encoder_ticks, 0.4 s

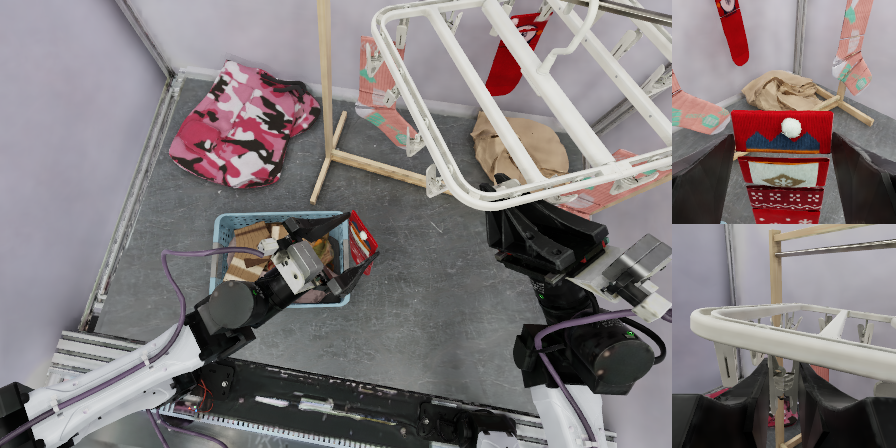R joints 6 66 52 51 -31 22, 338 -164 463, 62 59 52, 70 -72 -1, 19. L joints -48 71 45 37 -3 0, 290 -10 326, 69 -70 19, -71 -70 3, 70. Camera 149 0 858, 28 5 -96, 17 -99 0
2116,2798,2644,2623,1698,2294,19,1496,2861,2560,2473,2009,2043,70

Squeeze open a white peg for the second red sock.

2115,2797,2646,2623,1690,2295,6,1419,3250,2776,2930,1963,2125,58
